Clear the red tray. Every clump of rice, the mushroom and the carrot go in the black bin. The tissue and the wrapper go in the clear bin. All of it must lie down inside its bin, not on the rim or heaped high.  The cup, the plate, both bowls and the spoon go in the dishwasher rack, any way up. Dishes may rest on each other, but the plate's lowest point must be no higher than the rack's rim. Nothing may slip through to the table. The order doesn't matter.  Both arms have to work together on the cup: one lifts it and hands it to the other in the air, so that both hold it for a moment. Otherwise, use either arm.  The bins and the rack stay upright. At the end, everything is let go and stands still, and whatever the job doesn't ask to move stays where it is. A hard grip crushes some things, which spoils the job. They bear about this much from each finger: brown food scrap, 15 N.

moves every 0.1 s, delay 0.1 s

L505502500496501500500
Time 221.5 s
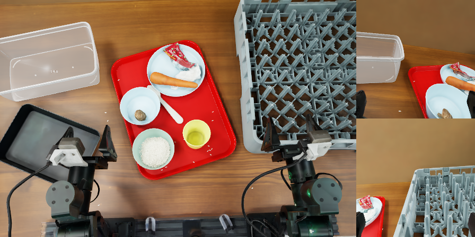C573 R564669305489497599599512511095 L442676300505508600598483496096

L509505500493503499500
L523505500487507500500
L533497500484511502500
L548491499480517506500
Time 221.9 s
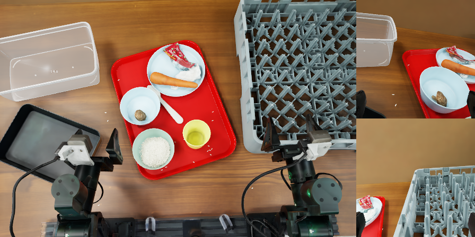C573 R564669305489497599599512511095 L448683300513524596598482492096

L554489499478519509500
L561490499477523514500
L563490499477524516500
L567490501479527519500
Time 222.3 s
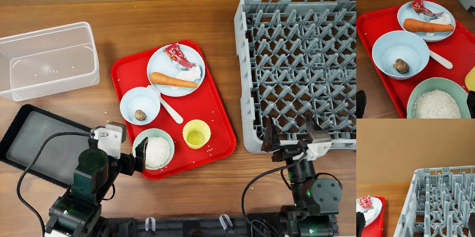C573 R564669305489497599599512511095 L471686297534562571593487466096

L570490503480529520500
L570490504483529520500
L570492505486529519500
L563489507492525513500
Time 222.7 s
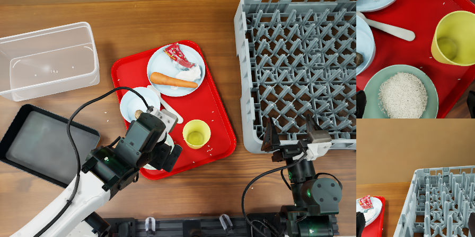C573 R564669305489497599599512511095 L490688297531586540583496444096

L556490509496520508500
L536490507500513502500
L522489505502508499500
L511489504502504498500
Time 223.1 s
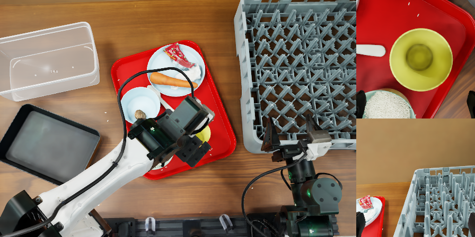C573 R564669305489497599599512511095 L504689298527593527571499430096

L510489504502503497500
L510490503502503498500
L509491503502503498500
L509491503502503498500
L509491504502503498500
L509491504501503498500
L509491503501503498500
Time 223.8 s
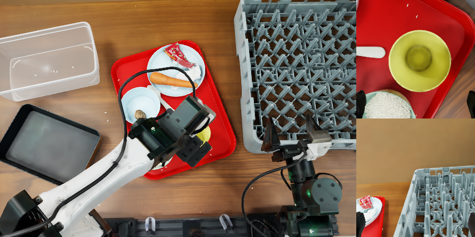C573 R564669305489497599599512511095 L504688299527593527571500429096

L509490504502502497500
L509490504502502497500
L509490504502502497500
L509490504502502497500
L509490504502502497500
L509490504502502497500
L508491503501502498500
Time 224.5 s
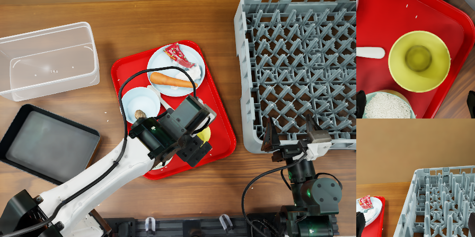C573 R564669305489497599599512511095 L505687299528592527570499429096

L506495502
L503498500
hold
hold
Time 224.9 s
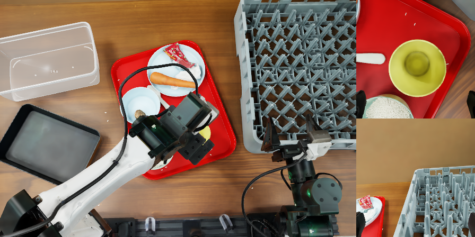C573 R564669305489497599599512511095 L506686300529592527570499428096

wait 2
L501507499
L501514500
L505522503
L505531504
L503540502497500503500
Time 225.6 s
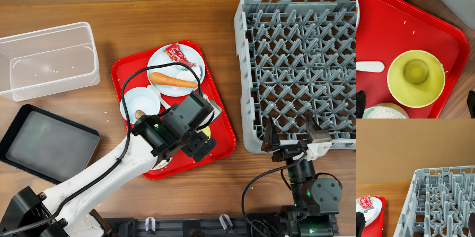C573 R564669305489497599599512511095 L509688303532590529569499428096

L501543501497500503500
L498539499497500504500
L496536497496500504500
L494529495497500504500
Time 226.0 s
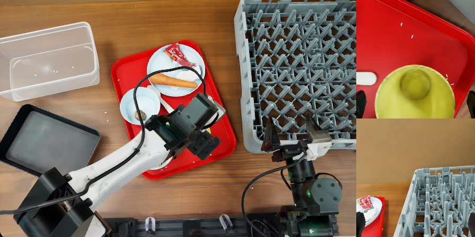C573 R564669305489497599599512511095 L512697305531591529569499428096

L493524494497500504500
L495514496498500502500
L499506500500500501500
L498505499
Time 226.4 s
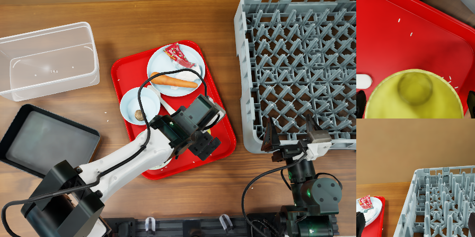C573 R564669305489497599599512511095 L512701305530591527569499428096

L498504499
L498504499
L498504499
L498504499
L498504499
L498504499
L497505499
L497505499
